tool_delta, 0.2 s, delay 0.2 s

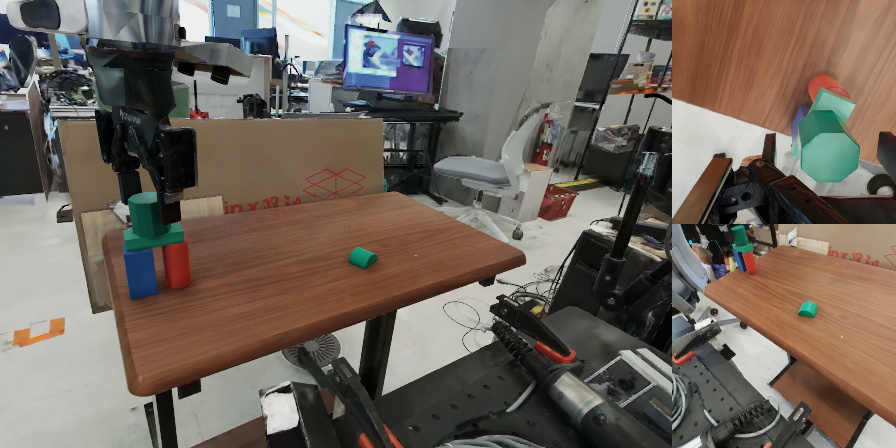R -194 173 402, 0 100 0, 80 0 -60, 74. Camera 275, 3 40 92, 100 -8 0

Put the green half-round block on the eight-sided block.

R500502499500500500499
